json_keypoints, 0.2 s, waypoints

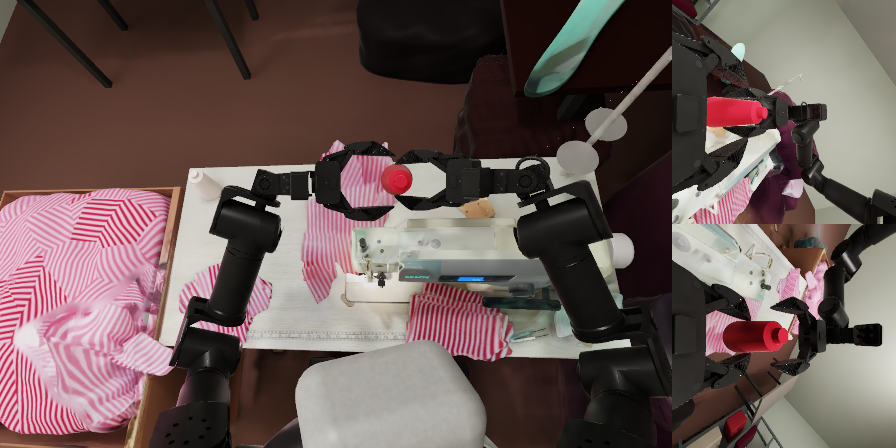R 513 -32 331, 25 87 -43, 88 -2 47, 62. L 487 -32 379, 7 -98 -17, -88 3 -48, 92. Camera 150 -9 1072, 34 13 -93, 3 -99 -13
{"right": {"points": [483.2, -136.5, 382.6, 476.7, -31.7, 311.4, 549.2, -33.2, 349.8]}, "left": {"points": [478.7, 85.6, 399.5, 437.1, -30.9, 351.9, 535.9, -33.8, 405.5]}}

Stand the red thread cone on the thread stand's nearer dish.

{"right": {"points": [483.5, -140.6, 381.4, 496.0, -35.9, 320.5, 532.5, -37.2, 339.8]}, "left": {"points": [478.1, 111.9, 404.1, 436.8, -4.8, 356.7, 535.6, -7.4, 410.2]}}
